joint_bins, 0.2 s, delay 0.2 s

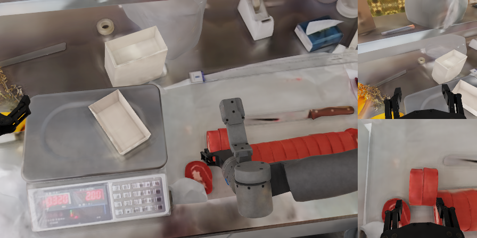R joints 82 35 -119 -119 125 -13 -68, 394 -85 93, 57 3 -82, 4 -100 0, 60. L joints 13 29 -29 -125 -30 46 -25, 469 331 300, 93 -26 -27, -27 -96 0, 72. Camera 120 47 868, 43 -5 -90, -12 -99 0

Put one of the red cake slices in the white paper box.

128 125 132 139 138 131 130 255 128 128 128 128 128 128 128 255
